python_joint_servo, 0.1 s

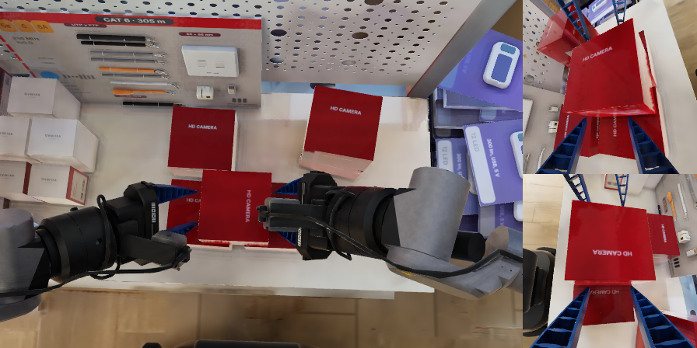R joints -47 -65 51 -130 110 -55 68, 306 -36 161, 14 58 -80, 98 0 17, 51. L joints -52 89 -83 -133 -155 -6 -88, 304 111 151, 36 -70 -62, -87 -1 -49, 51. Camera 198 -8 994, 19 1 -98, 4 -100 0
right.servo_j([-0.813, -1.136, 0.888, -2.265, 1.923, -0.957, 1.184])
right.gripper.move(0.051)
left.servo_j([-0.910, 1.548, -1.456, -2.324, -2.704, -0.111, -1.539])
left.gripper.move(0.051)

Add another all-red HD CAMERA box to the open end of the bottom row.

right.servo_j([-0.864, -1.176, 0.837, -2.305, 1.843, -0.998, 1.212])
right.gripper.move(0.050)
left.servo_j([-1.113, 1.631, -1.588, -2.388, -2.593, -0.093, -1.516])
left.gripper.move(0.050)
